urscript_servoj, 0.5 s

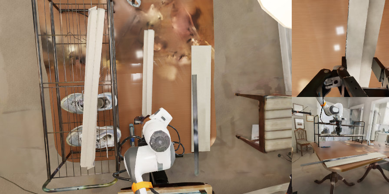R joints 29 21 -16 -113 9 137 8, 606 150 180, 5 3 -100, 1 100 3, 47. Camera 792 244 1122, -9 -9 -99, 0 -100 9
servoj([0.4997, 0.3692, -0.2752, -1.9738, 0.1500, 2.3833, 0.1359])
rq_move(119)

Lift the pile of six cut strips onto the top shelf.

servoj([0.5362, 0.3805, -0.2866, -1.5773, 0.0883, 1.9871, 0.2816])
rq_move(233)
